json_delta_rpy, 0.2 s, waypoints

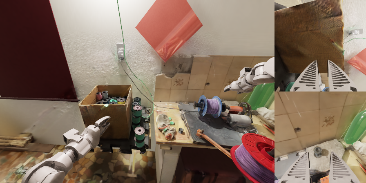R 598 -652 249, 70 -32 -64, -42 -91 0, 69. L 366 198 182, 93 -31 -18, 14 -14 98, 31. Base. Camera -118 27 613, 89 0 -45, 0 -100 0

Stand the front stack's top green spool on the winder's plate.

{"right": {"position": {"x": 0.0, "y": 20.0, "z": 10.0}, "rotation": {"roll": 0.6, "pitch": -0.2, "yaw": 0.0}, "grip": 0.67}, "left": {"position": {"x": -0.6, "y": -1.1, "z": -0.1}, "rotation": {"roll": 0.1, "pitch": 0.0, "yaw": -0.6}, "grip": 0.27}, "base": {"forward": -0.1, "left": -0.8, "turn_left": 0.0}}
